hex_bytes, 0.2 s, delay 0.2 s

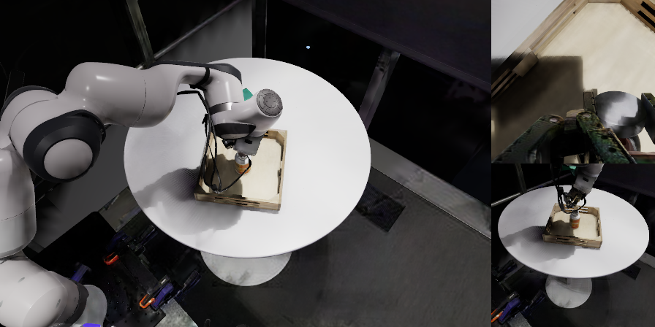R -29 895 672, -25 90 34, 83 2 56, 39. Camera 1017, 0 84 55, 100 0 0

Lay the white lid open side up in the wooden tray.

8317FC82E8106407F6FFF
